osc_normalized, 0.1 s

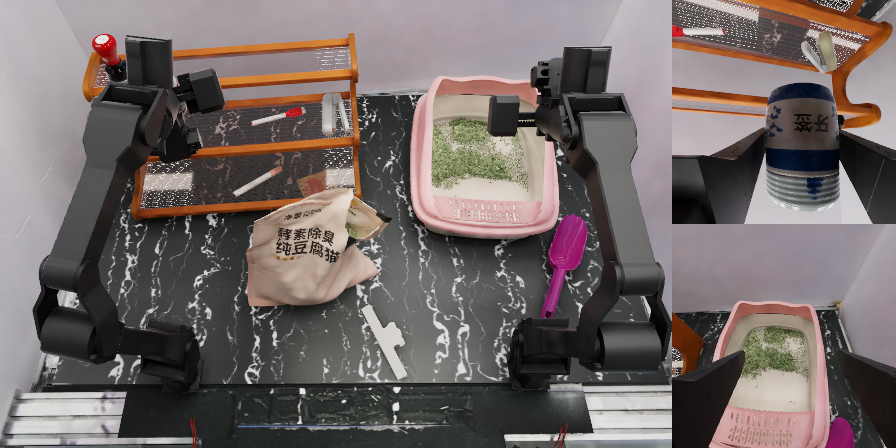R 353 -313 291, 78 -2 -62, -2 -100 0, 86. L 361 296 342, 81 22 -55, -28 96 -3, 54. Camera -270 -11 951, 53 4 -85, 0 -100 -4

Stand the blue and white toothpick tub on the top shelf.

[0.000, 0.000, 0.000, 0.000, 0.000, 0.000, -1.00, 0.132, 0.057, 0.023, 0.002, -0.004, 0.030, -0.12]
